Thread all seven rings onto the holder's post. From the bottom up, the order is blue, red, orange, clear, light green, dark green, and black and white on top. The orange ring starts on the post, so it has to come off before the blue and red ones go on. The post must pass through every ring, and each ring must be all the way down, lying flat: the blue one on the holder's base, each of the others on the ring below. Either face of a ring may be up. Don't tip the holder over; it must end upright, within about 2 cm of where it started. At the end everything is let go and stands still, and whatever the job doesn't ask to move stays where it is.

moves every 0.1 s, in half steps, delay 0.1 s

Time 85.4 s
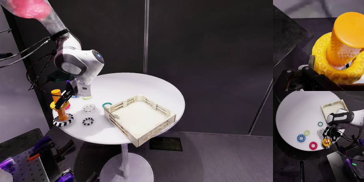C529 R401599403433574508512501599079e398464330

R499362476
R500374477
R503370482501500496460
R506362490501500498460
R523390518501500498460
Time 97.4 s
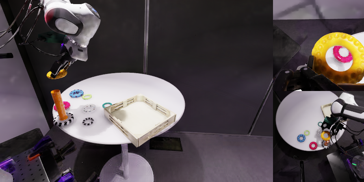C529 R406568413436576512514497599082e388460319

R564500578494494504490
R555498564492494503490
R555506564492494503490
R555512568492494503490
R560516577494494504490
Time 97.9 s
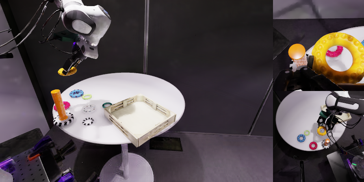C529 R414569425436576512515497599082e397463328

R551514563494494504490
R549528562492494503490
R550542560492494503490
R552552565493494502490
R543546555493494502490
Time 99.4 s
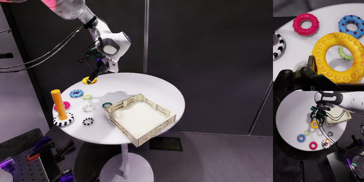C529 R429596448433573511515500599082e419485354

R535598542498492495490
R531584536500492496490
R531590536500492496490
R532594538500492496490
R535600542500492494490
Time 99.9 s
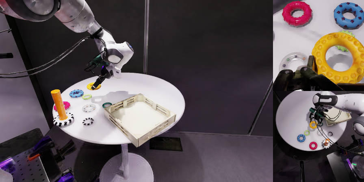C529 R433609453432573511516500599082e424495360

R532586534500490494490
R529586530500490494490
R527580525498490493490
R525574525498490493490
R523568519498490493490
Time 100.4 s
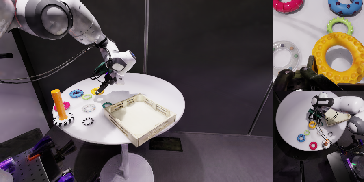C529 R436620458432573511516500599082e428505365

R520562516498490493490
R517552511498492493490
R516548508498492493490
R514544503498492493490
R512544502498490493490
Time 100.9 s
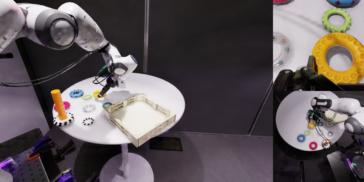C529 R437627461432573511516500599082e429512367

R511544500498490493490
R511546500498490493490
R511540498498490493490
R510536497498490493490
R510530497498490493490
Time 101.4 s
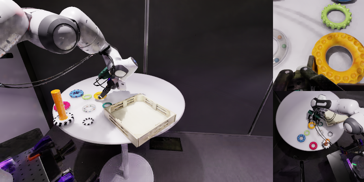C529 R437629461432572511516500599082e430515368

R510526497498490493490
R508524497498490493490
R506522496498492493490
R501516496499494497490
R501508498
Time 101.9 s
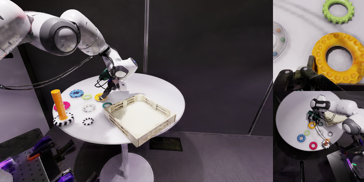C529 R438633461434575508513500599082e429517369

hold
R501496496
R502496494
R498496495
R498496495
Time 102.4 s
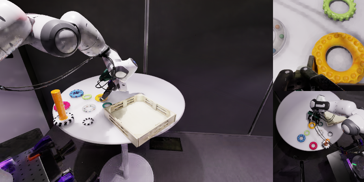C529 R439633461434575508512500599082e429518370

R497496497
R499496497
R498496499
R500496500
hold
R497496501
R497496501
R497496501
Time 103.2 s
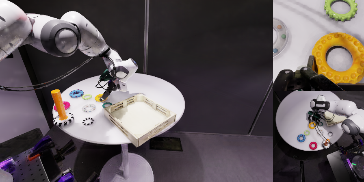C529 R439633461434575508512500599082e429518370

R497496501
R497496501
R497496501
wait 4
R500498500500500500514
R498500499500500500507
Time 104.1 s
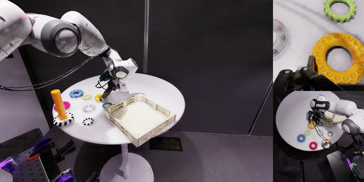C529 R439633461434574508512500599082e429518369

R498500499500500500507
hold
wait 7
R517480496
R532460495
R534438496511494494460
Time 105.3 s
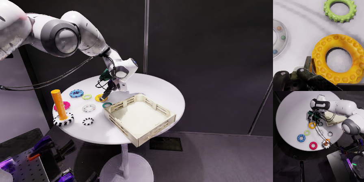C529 R440630461434574509512499599087e429515368

R531422497522488487460
R512422496532480483460
R491426495538478478462
R465448497541478477472
R444468495542478475483
